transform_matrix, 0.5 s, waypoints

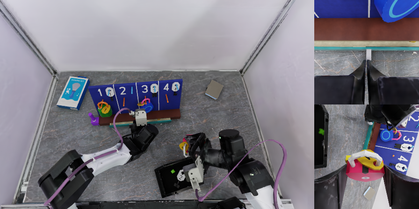R 229 -154 207, 30 75 -60, 62 32 72, 66. L 366 47 36, 82 9 -57, 10 -99 -1, 0. Camera 56 -23 877, 47 -2 -88, -2 -100 1
right matrix: -0.725 0.619 0.301 0.229 0.584 0.322 0.745 -0.154 0.365 0.716 -0.595 0.207; gripper: 0.066
left matrix: 0.566 0.105 0.817 0.366 0.051 -0.994 0.093 0.047 0.823 -0.011 -0.569 0.036; gripper: 0.000

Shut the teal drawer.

right matrix: -0.725 0.619 0.302 0.229 0.585 0.323 0.744 -0.155 0.363 0.716 -0.596 0.207; gripper: 0.025
left matrix: 0.576 0.079 0.813 0.384 0.041 -0.997 0.067 0.041 0.816 -0.005 -0.578 0.029
